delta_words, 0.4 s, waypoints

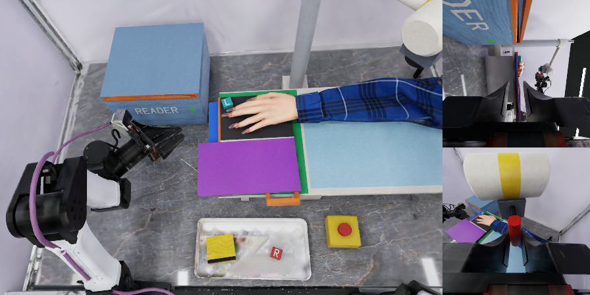R 339 459 337, -54 0 84, 84 0 54, 21. L -178 697 386, 74 0 67, 0 -100 -1, 31. Camera 835, -9 89 44, 100 10 0

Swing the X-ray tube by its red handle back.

R right 34 down 2 away 33 tipaway 1 ccw 7 tipright 1 close 3 L right 0 tipaway 0 open 1
